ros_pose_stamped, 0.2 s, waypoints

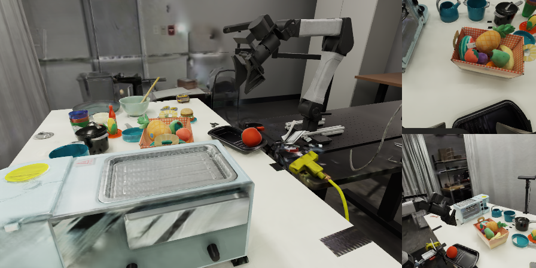R 340 -2 250, 74 1 -68, 0 -100 -1, 73. Camera 758 749 441, -30 -87 -40, -94 33 0
pose: {position: {x: 0.3396, y: -0.0022, z: 0.2495}, orientation: {x: -0.915, y: 0.002, z: -0.402, w: 0.005}}
gripper: {position: 0.0732}

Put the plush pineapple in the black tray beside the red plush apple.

pose: {position: {x: 0.3793, y: -0.0152, z: 0.2445}, orientation: {x: -0.907, y: 0.030, z: -0.419, w: -0.016}}
